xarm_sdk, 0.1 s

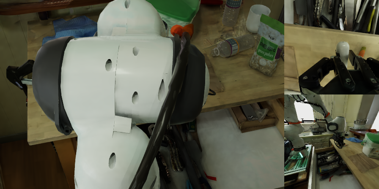R 506 -136 48, 16 4 -99, -16 99 1, 28. Camera -190 2 860, 66 -13 -74, -19 -98 0
arm.set_servo_cartesian([505.8, -136.3, 48.0, 179.4, 9.2, -170.8])
arm.set_gripper_position(271)

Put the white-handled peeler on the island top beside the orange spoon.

arm.set_servo_cartesian([522.1, -134.5, 15.8, 179.3, 10.0, -171.9])
arm.set_gripper_position(1)
